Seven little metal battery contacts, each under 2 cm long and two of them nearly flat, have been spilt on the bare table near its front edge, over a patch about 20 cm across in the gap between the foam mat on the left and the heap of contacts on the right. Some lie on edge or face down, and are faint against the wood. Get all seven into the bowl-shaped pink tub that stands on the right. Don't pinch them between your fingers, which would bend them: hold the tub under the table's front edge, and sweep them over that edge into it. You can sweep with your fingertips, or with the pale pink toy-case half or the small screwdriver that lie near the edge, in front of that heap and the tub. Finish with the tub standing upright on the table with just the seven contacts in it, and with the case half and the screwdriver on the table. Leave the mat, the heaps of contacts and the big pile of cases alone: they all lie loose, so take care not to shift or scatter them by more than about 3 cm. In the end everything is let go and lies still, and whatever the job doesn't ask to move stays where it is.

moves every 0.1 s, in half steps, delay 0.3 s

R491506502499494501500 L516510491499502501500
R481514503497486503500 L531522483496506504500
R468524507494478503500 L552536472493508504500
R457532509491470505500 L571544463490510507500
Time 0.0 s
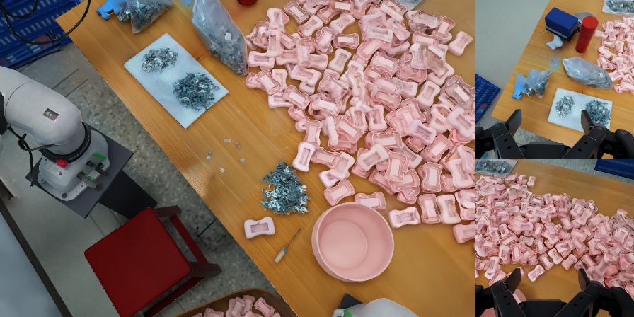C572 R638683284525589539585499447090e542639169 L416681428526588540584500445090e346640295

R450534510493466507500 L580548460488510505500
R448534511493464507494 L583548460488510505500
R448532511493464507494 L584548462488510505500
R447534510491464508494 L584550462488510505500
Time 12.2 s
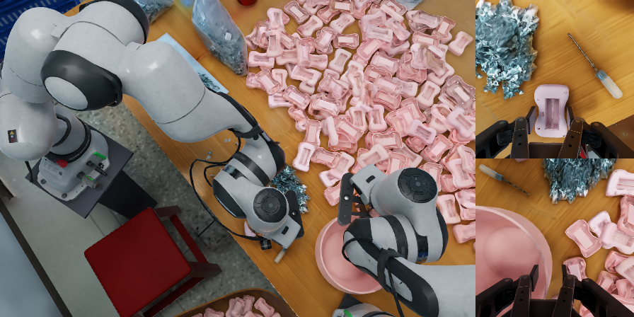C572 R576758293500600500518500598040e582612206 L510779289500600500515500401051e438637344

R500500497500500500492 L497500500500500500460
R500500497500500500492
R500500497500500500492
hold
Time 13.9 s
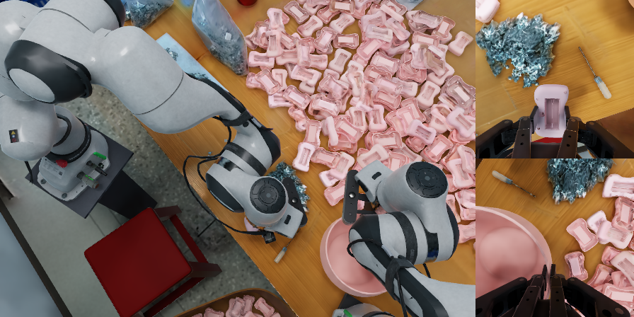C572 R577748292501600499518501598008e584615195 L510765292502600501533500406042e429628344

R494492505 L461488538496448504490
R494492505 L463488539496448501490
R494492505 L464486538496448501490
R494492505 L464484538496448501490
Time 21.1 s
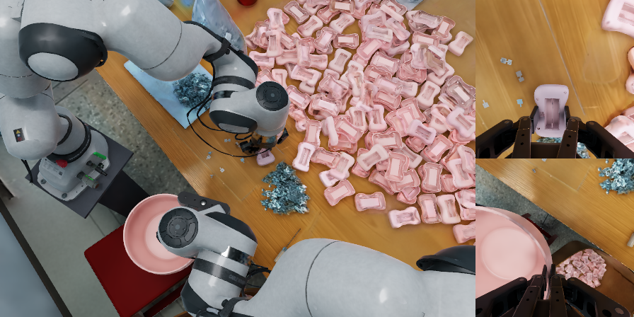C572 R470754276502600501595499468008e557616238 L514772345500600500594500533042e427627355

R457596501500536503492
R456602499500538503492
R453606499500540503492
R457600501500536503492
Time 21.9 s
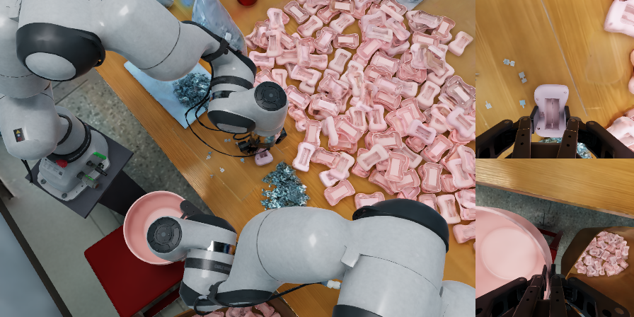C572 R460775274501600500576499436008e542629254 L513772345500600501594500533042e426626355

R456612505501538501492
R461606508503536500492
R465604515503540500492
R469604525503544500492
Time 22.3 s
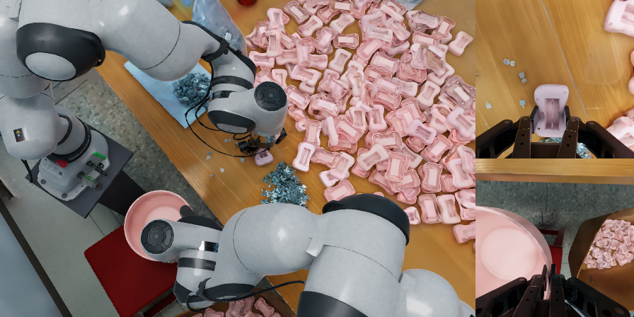C572 R454786274501600499563499422008e534637257 L513772345500600501594500533042e426626355

R482590543503550500492
R493576555501552501492
R502558544501540501492e465540497
R508544541501534501492e472528490
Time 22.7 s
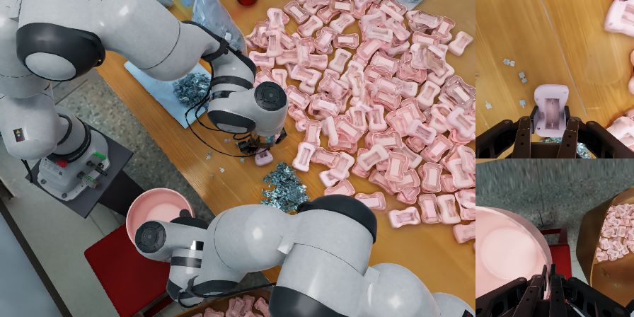C572 R448797276501600499546499411008e526645259 L513772345500600501594500533042e426626355

R514534536503530500492
R514530530503526500492
R515530529501524499492
R517530525501520499492e481516488
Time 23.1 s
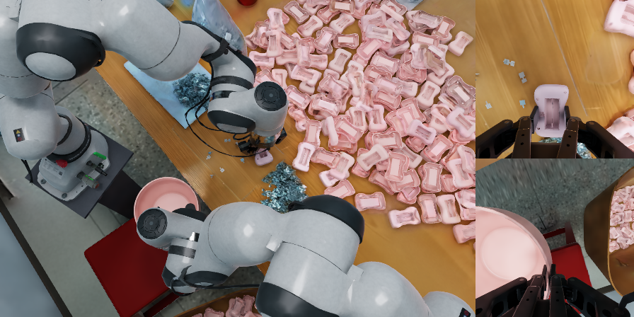C572 R447801283500600499527499404008e523649260 L513772345500600501594500533042e426626355

R519532524501518499492e478516485
R519532521501514499492
R517532519501512499492
R519530521501512499492
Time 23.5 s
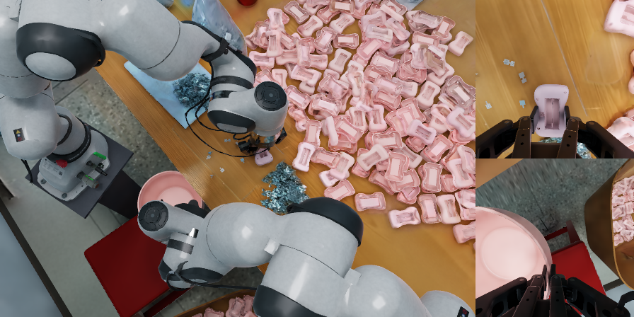C572 R448801287500600499517499401008e522649259 L513772345500600501594500533042e426626355

R520532525501512499492e481518488
R520532519503508497492e481518488
R518532514
R517532507
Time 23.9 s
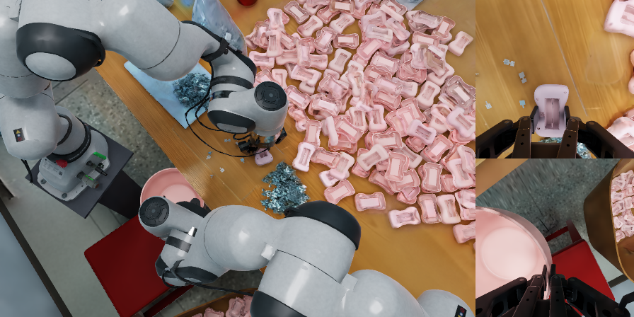C572 R448801290499600499510499401008e520650257 L513772345500600501594500533042e426626355

R515532505
R518532508
R519532510
R518530508
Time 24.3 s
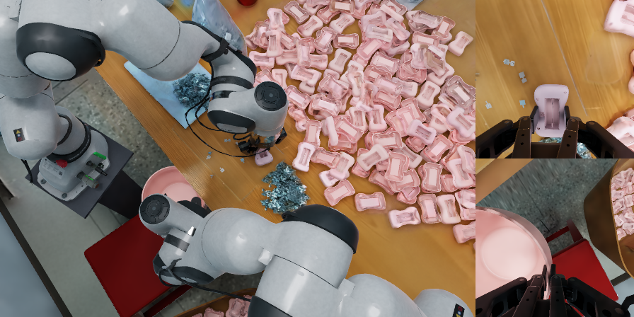C572 R448801290499600499508499400008e519650256 L513772345500600500594500533042e426626355

R510524505
R503514500
R499504499
R496496498
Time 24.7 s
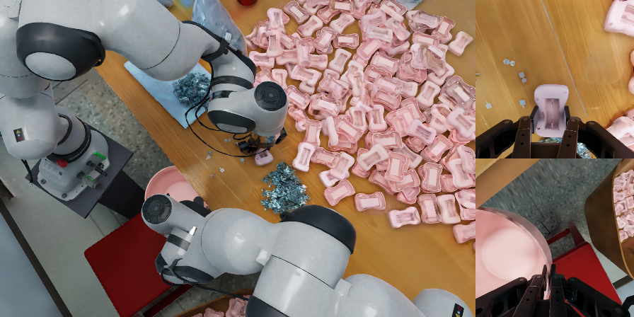C572 R450804292501600500508500400008e519651256 L513772345500600500594500533042e426626355

R497494500
R499494501
R501496501
R503496500
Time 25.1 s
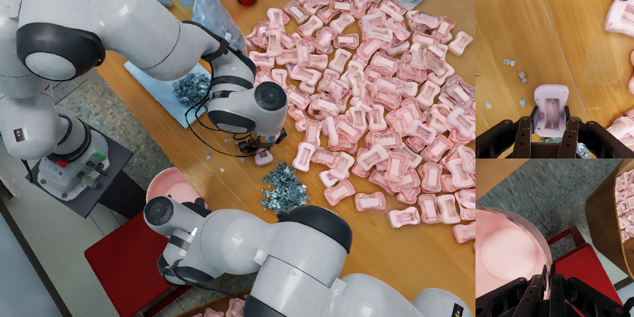C572 R450806291501600500508500400008e518652256 L512772345500600500594500533042e426626355

R504496499
R503496497
R503496497
R503496497
R503496497
R503496497
R503496497
R503498497
R503498497
R504498496
R506500497
R503500497
R503500497
hold
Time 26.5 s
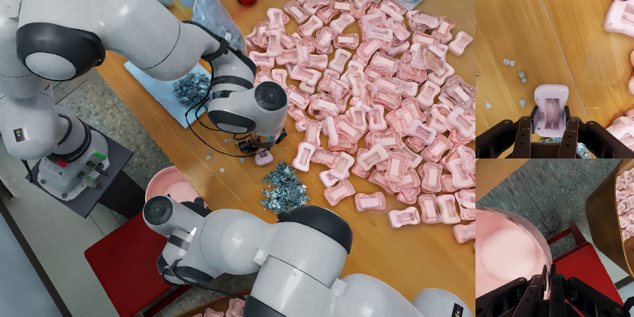C572 R450805292500600500508500400008e518652256 L513772345500600500594500533042e426626355

hold
L500514500
L500532500
L500542500
L503552500
L494550497
L488544495
L472536490
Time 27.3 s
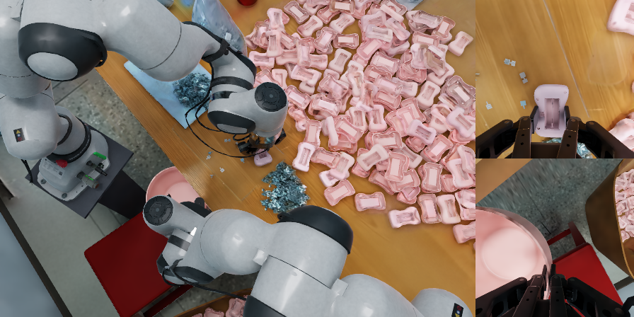C572 R450805292501600500508500400008e518652256 L512774345499600500594501534042e427627355

L458530486
L441524483
L423520478
L402518472
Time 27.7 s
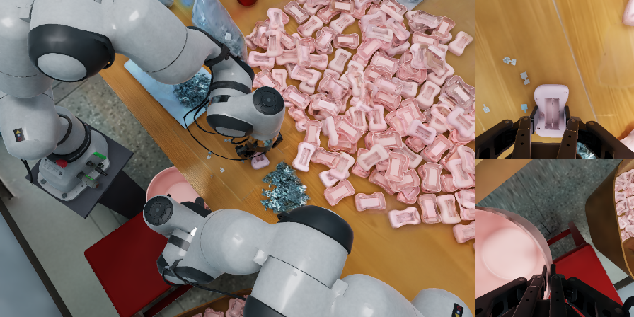C572 R450805292501600500508500400008e518652256 L510778344498600499594502535042e429629355

L390514473
L374518468e455468474
L355516461
L350514462
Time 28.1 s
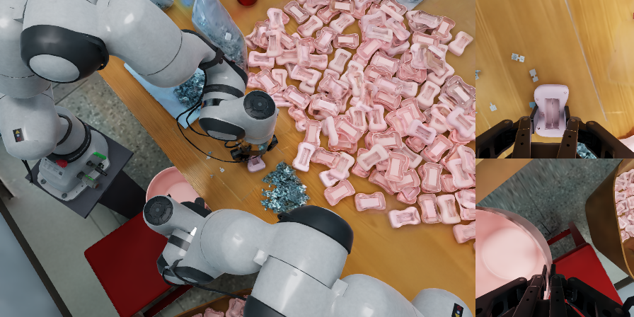C572 R450805292501600500508500400008e518652256 L507778342500600499594501535042e427627354

L361518469
L375516472
L382516474
L384520473
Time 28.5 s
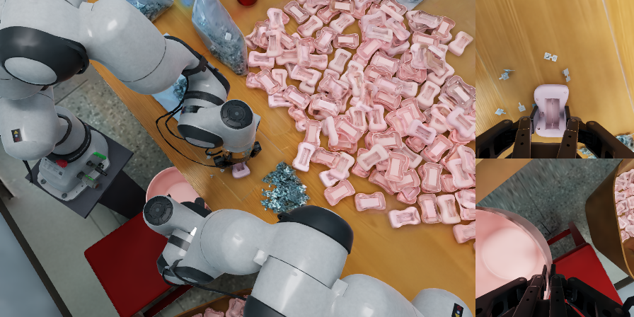C572 R450805292501600500508500400008e518652256 L493779336501600499594500535042e421623351

L378516470e457480479
L360518464
L355514464
L356518466e452478476
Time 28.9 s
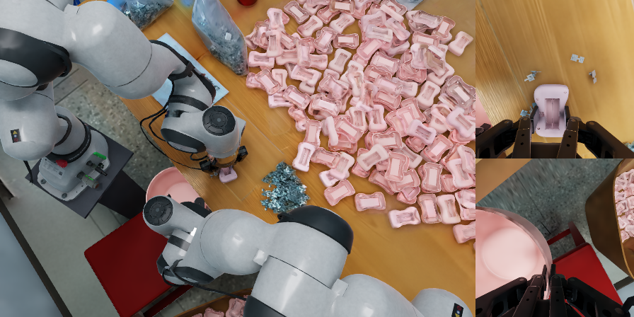C572 R450805291501600500508500400008e518652256 L484779333501600500594499535042e417620349

L361520469e457482477
L364518474e457482477
L370516475
L378512481
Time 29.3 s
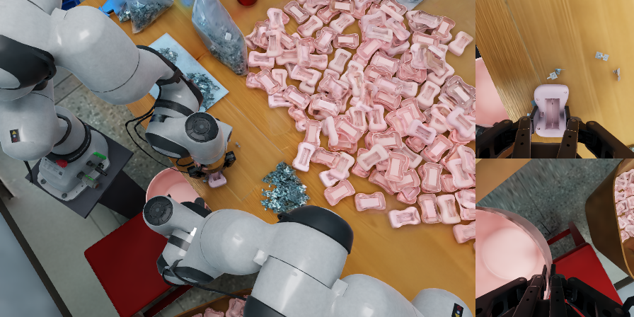C572 R450805291501600500508500400008e518652256 L477779330502600499594499535042e413619347

L393508486
L409504488
L430500493
L448500499
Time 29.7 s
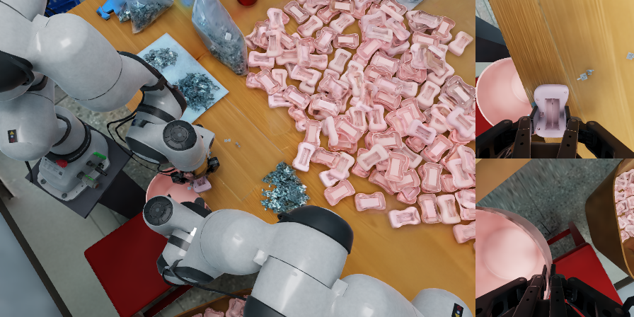C572 R450805291501600500508500400008e518652256 L466779326502600500594498534042e408617345

L468480510
L485460516
L505434530501506499490
L529410544503506494490
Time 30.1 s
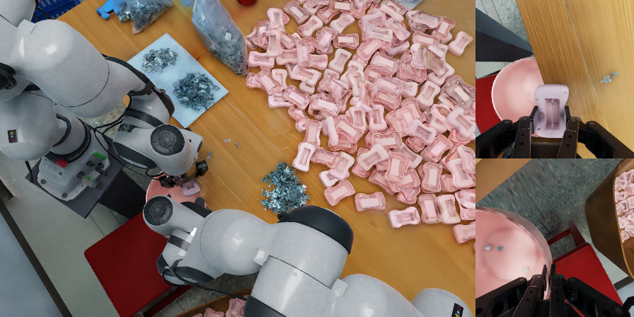C572 R450805291501600500508500400008e518652256 L457779323499600500593501536042e403615343

L554422559503504494490
L569442567502502493490
L576468572500500494490
L577490571500498497490
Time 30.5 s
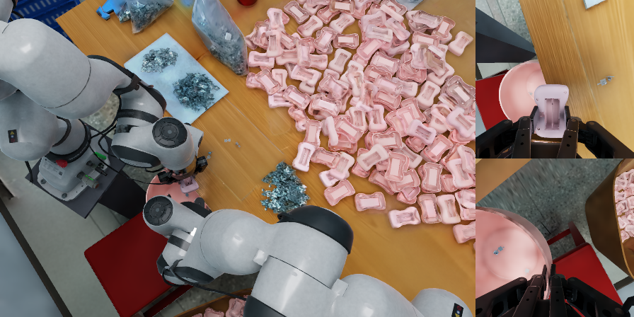C572 R450805291501600500508500400008e518652256 L458773326497600499593503537042e396613341

L578502569
L583512565501500501490
L561520544
L563524543500502503490
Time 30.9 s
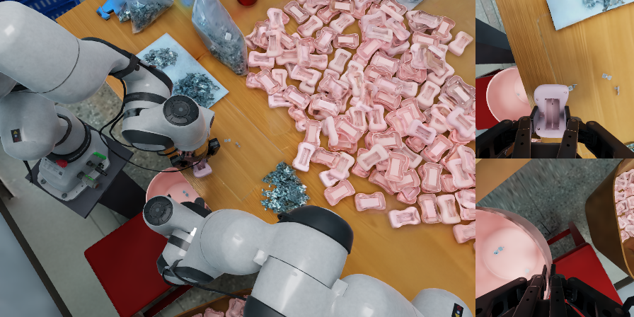C572 R450805291501600500508500400008e518652256 L467766334500600500592500540042e391612342

L567524545499500501490
L576520555499498501490
L560520546
L564520550501500501490
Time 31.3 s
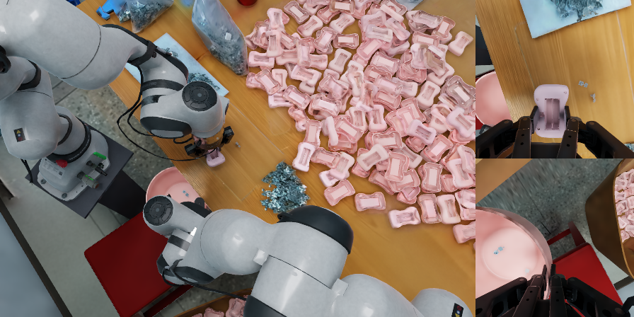C572 R450805292501600500508500400008e518652256 L476766343501600500591499542042e398613346

L567520553501500501490
L576518561
L560520548
L561522550501502501490
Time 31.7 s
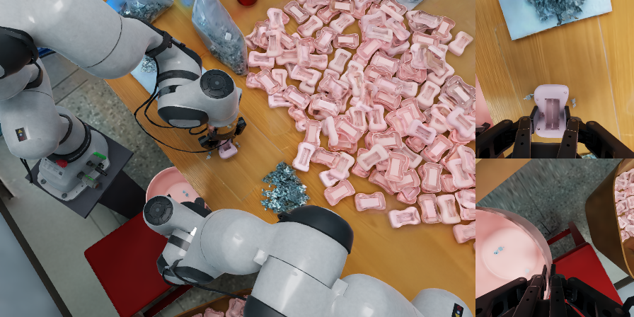C572 R450805292501600500508500400008e518652256 L485767349500600499589500545042e405615350

L558524547501502501490
L557522548
L554522545501502501490
L543524539
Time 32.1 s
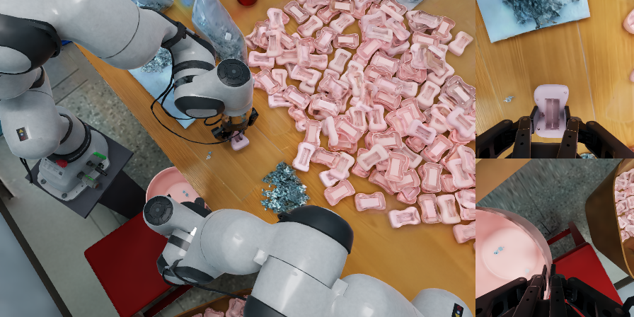C572 R450805292501600500508500400008e518652256 L495768356500600499587500549042e412618354

L536524534
L531524531503506500490
L527524527503506500490
L524524527504506502490
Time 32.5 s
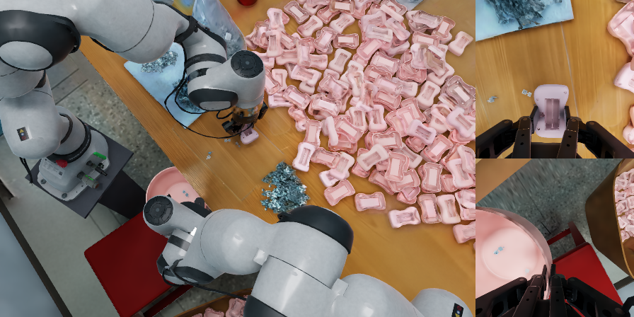C572 R450805292501600500508500400008e518652256 L501769361500600499586501551042e417621356

L523524525504508502490
L523524525504506502490
L523524525503506500490
L517522522503506500490
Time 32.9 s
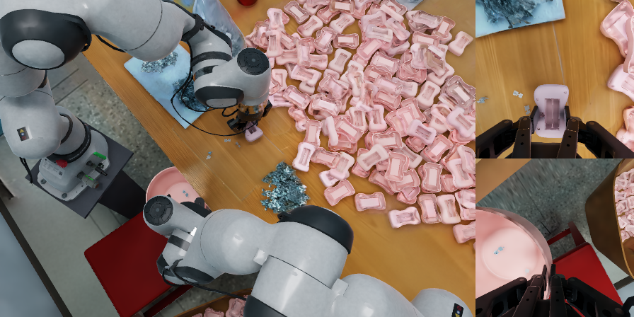C572 R450805292501600500508500400008e518652256 L504770364500600499586501552042e420623358

L512522519503506500490
L509522516503508500490
L508522515503508500490
L500500500500500500490
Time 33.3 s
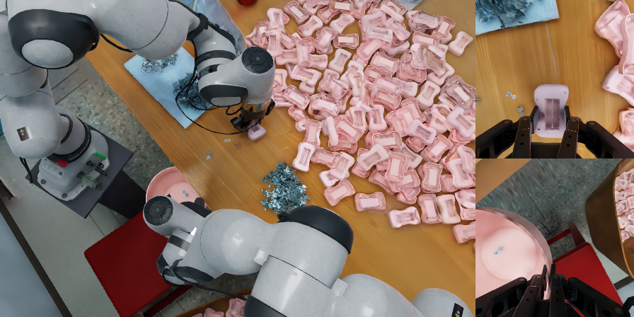C572 R450805292501600500508500400008e518652256 L507771365500600499585501552042e422624359

L500500500
hold
hold
hold
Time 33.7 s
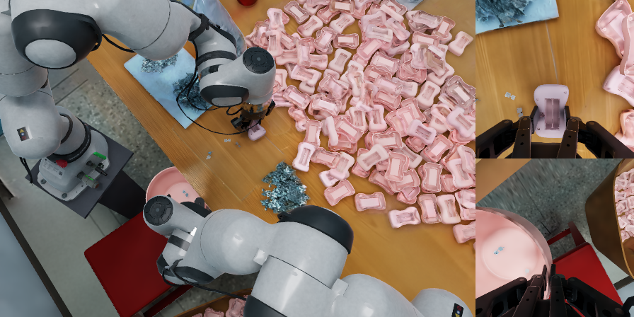C572 R450805292501600500508500400008e518652256 L507772365500600498585501552042e423625359

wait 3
L498512504503504500490
L495528507503506500490
L495540507503506500490
L495550507504506499490
L487550501504504499490
L478546493
L463538482504500499490
L450530475504498496490
L439524468504496496490
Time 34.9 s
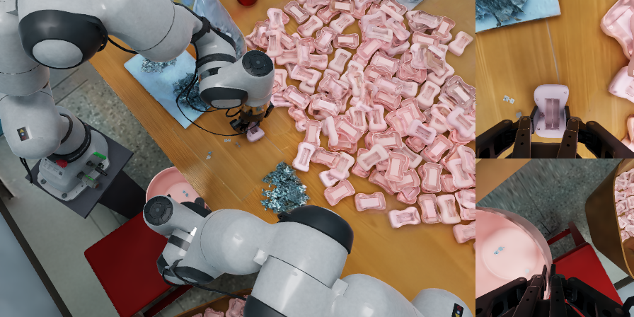C572 R450805292501600500508500400008e518652256 L506775365499600498585502552042e424626360

L424516463504494499490
L408514454504494502490
L398510449504494502490
L394508448504494502490
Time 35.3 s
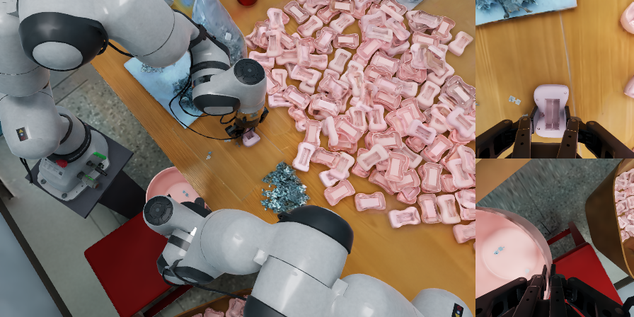C572 R450805292501600500508500400008e518652256 L502779361500600498584501554042e424626358

L394508448504494502490
L395512449501494501490
L399512451501494501490
L402510448501492501490
